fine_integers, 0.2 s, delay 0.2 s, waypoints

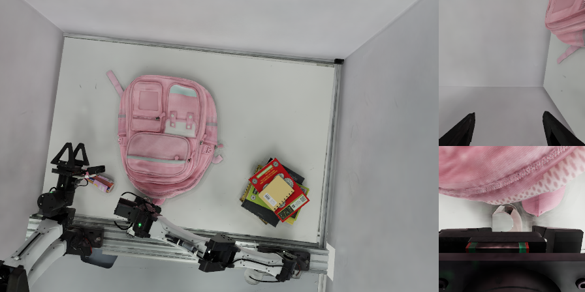R 136 153 21, -4 26 -96, -41 -89 -22, 56. L 344 361 207, 99 -10 3, 3 0 -100, 79. Camera 357 -126 1174, 4 1 -100, 10 -99 -1
13611,15292,2077,-28257,5943,1339,5607,34378,36097,20701,-11338,12579,-12898,7860

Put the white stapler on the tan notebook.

13762,15161,1978,-28262,6090,1161,4968,34372,36084,20657,-11342,12564,-12882,7957
